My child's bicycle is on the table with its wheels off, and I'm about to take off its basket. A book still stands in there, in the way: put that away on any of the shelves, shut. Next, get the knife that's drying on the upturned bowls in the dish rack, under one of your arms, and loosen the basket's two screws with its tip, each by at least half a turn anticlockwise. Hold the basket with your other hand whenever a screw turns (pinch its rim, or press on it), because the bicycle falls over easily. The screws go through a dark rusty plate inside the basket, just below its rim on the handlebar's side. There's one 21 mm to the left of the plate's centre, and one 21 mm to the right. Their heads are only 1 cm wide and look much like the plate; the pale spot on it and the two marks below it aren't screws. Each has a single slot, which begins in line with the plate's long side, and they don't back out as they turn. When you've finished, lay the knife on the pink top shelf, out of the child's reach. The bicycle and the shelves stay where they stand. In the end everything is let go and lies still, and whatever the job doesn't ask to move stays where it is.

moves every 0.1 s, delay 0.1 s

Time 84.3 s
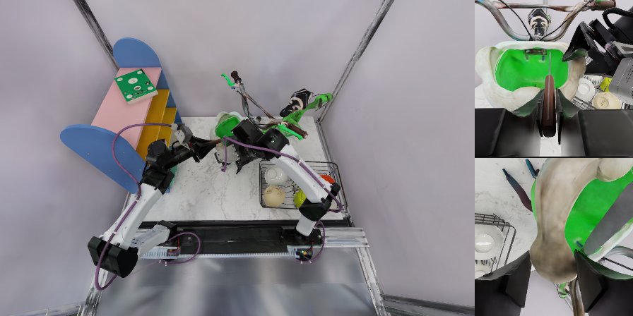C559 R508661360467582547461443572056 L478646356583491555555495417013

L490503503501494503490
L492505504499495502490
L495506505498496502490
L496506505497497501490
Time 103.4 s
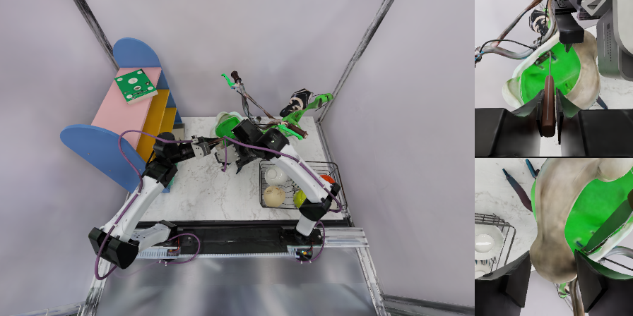C559 R508661360467582547461443572056 L483647359590503543534557425013

L500496505471489481490
L499496505471489481490
L499496505471489481490
L498497505471490481490
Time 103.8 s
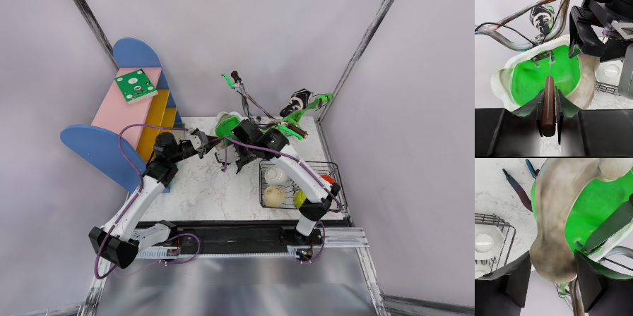C559 R508661360467582547461443572056 L483646360586500550547532418013

L498497504471490480490
L497496503472490480490
L496494503473489480490
L495494503473488480490
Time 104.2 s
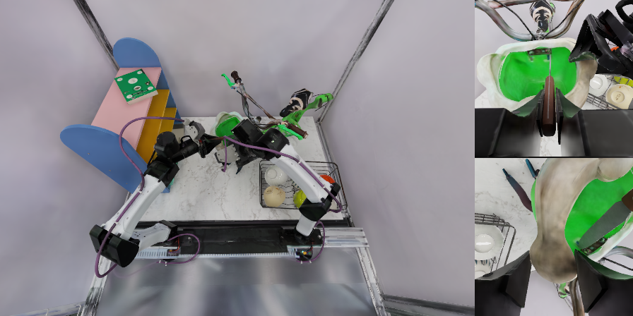C559 R508661360467582547461443572056 L483648361583501556556504417013

L494494504473488480490
L494495503473489479490
L495495502479491484490
L496495501486493489490
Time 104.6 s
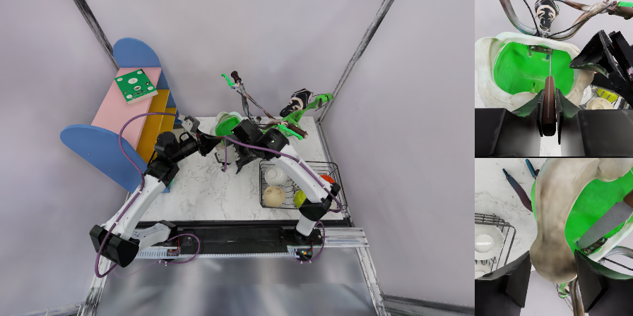C559 R508661360467582547461443572056 L482648363578501563561477424013

L496495500491495493490
L496495500494496495490
L497495500496496496490
L497495500496497497490
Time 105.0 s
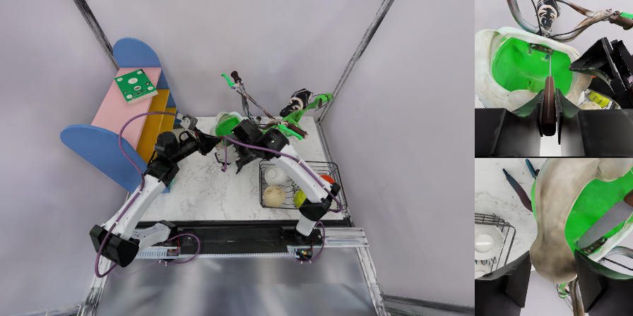C559 R508661360467582547461443572056 L482648363576502565562468428013

L497495500498497497490
L498495499
L498496499
L498496498
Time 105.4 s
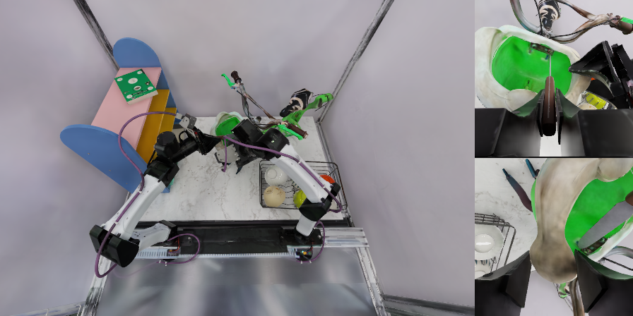C559 R508661360467582547461443572056 L481648363575502566562464430013

L498496498
L499496497
L499497498
L500498499
